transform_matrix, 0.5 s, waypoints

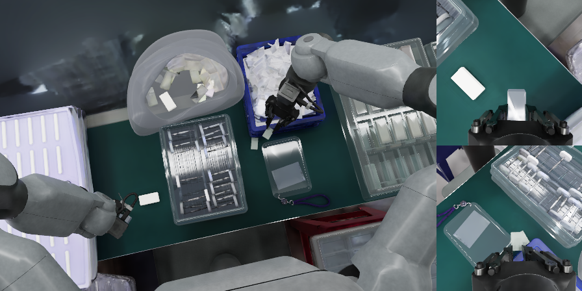R 403 -209 131, -26 24 -93, 70 72 -1, 18. L 257 275 34, 0 0 -100, -70 71 0, 31. Camera 171 -5 1231, 19 -4 -98, -21 -98 0
right matrix: -0.667 0.698 -0.262 0.403 0.656 0.716 0.239 -0.209 0.354 -0.012 -0.935 0.131; gripper: 0.018
left matrix: -0.711 -0.703 -0.002 0.257 -0.703 0.711 -0.004 0.275 0.004 -0.001 -1.000 0.034; gripper: 0.031

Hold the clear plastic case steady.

right matrix: -0.670 0.702 -0.241 0.522 0.660 0.712 0.240 -0.276 0.340 0.001 -0.940 0.148; gripper: 0.010
left matrix: -0.989 -0.145 -0.006 0.267 -0.145 0.989 0.004 0.278 0.005 0.005 -1.000 0.034; gripper: 0.019
